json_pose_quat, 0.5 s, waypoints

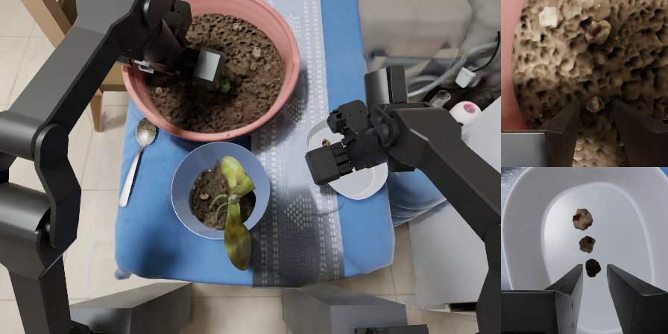R 344 -218 31, 17 8 -98, 35 -94 -2, 21. L 494 103 96, 27 -7 -96, -29 -96 -1, 29. Camera 149 -16 632, 28 -3 -96, 0 -100 3
{"right": {"position": [0.344, -0.218, 0.031], "rotation": [0.026, -0.979, -0.177, -0.094], "gripper": 0.021}, "left": {"position": [0.494, 0.103, 0.096], "rotation": [0.014, 0.980, -0.144, 0.138], "gripper": 0.029}}

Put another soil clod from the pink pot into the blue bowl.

{"right": {"gripper": 0.020}, "left": {"position": [0.496, 0.102, 0.094], "rotation": [0.017, 0.979, -0.145, 0.139], "gripper": 0.000}}
